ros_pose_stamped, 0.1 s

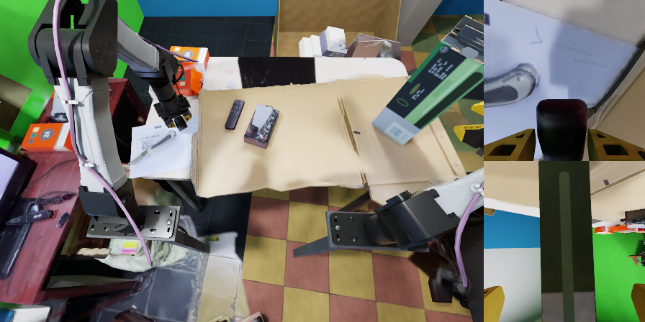R 304 -581 199, 61 62 -50, -71 71 1, 93. L 364 261 79, -2 -1 -100, 52 -86 0, 34. Camera -86 0 737, 42 5 -91, 4 -100 -4
right_pose: {position: {x: 0.3041, y: -0.5809, z: 0.1989}, orientation: {x: -0.328, y: 0.801, z: 0.197, w: 0.461}}
right_gripper: {position: 0.0928}
left_pose: {position: {x: 0.3640, y: 0.2611, z: 0.0786}, orientation: {x: 0.963, y: 0.268, z: -0.012, w: 0.001}}
left_gripper: {position: 0.0342}

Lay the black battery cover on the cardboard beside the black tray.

right_pose: {position: {x: 0.3041, y: -0.5807, z: 0.1992}, orientation: {x: -0.327, y: 0.801, z: 0.197, w: 0.461}}
right_gripper: {position: 0.0930}
left_pose: {position: {x: 0.3496, y: 0.1912, z: 0.0928}, orientation: {x: 0.996, y: 0.092, z: -0.011, w: 0.000}}
left_gripper: {position: 0.0240}
